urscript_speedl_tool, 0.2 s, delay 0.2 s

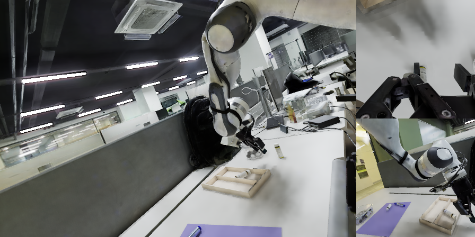R 302 347 872, 40 91 11, -24 -2 97, 48. Camera 425, -2 5 100, 92 39 0

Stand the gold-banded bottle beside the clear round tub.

speedl(in_tool([0.088, 0.006, -0.025, 0.00, 0.70, 0.03]), a=5)
rq_move(109)
